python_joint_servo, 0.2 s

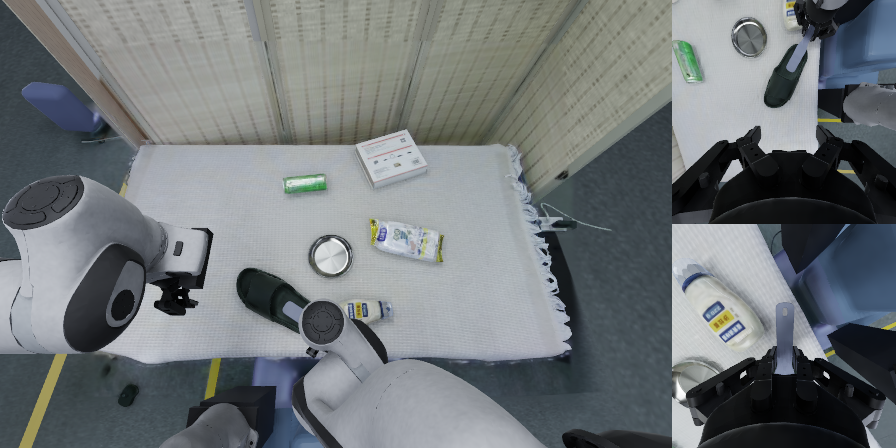R joints 8 0 38 -166 2 166 119, 242 -4 61, 0 1 -100, -86 51 1, 24. L joints -1 -39 1 -154 -1 113 46, 328 246 305, -3 -3 -100, -100 1 3, 85. Camera 207 -24 887, 39 -1 -92, 0 -100 1
right.servo_j([0.140, 0.002, 0.658, -2.894, 0.039, 2.897, 2.082])
right.gripper.move(0.024)
left.servo_j([-0.013, -0.688, 0.017, -2.690, -0.017, 1.975, 0.795])
left.gripper.move(0.085)

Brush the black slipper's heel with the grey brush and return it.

right.servo_j([0.206, -0.205, 0.668, -2.895, 0.312, 2.713, 1.888])
right.gripper.move(0.000)
